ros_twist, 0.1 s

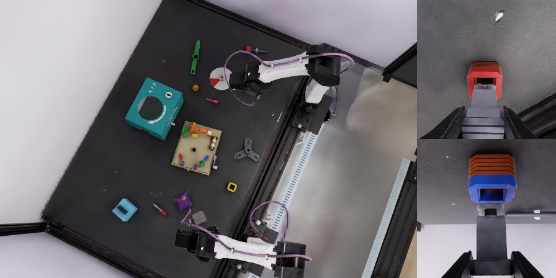R 230 -351 79, -1 -70 -71, 100 0 -1, 25. L 157 351 77, 0 -1 -100, -63 -78 0, 25. Camera 192 275 1369, 9 -20 -98, -90 -43 0

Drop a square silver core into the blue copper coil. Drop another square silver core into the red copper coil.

right_twist: {linear: {x: -0.002, y: 0.005, z: -0.006}, angular: {x: 0.00, y: 0.00, z: 0.00}}
right_gripper: {position: 0.000}
left_twist: {linear: {x: -0.001, y: 0.003, z: -0.011}, angular: {x: 0.00, y: 0.00, z: 0.00}}
left_gripper: {position: 0.000}
